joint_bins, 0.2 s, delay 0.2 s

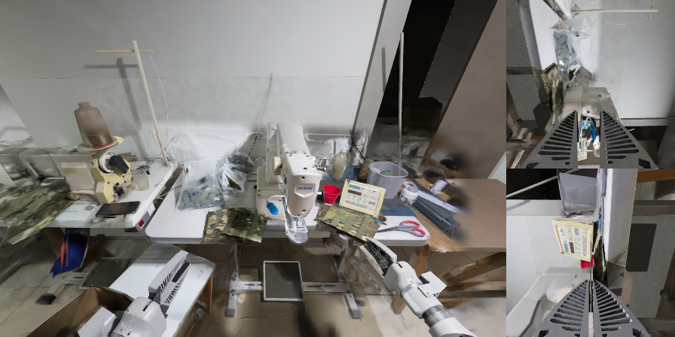R joints -57 -8 39 -67 74 -49 35, 557 -397 32, 98 20 -1, -1 1 -100, 3. L joints 116 34 -5 -130 -112 -2 -28, 373 210 174, 95 -30 0, 0 0 100, 38. Base. Camera 42 23 646, 86 1 -50, 1 -100 -1

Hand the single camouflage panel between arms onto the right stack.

129 127 127 131 127 129 130 0 128 128 128 128 128 128 128 85 128 128 128
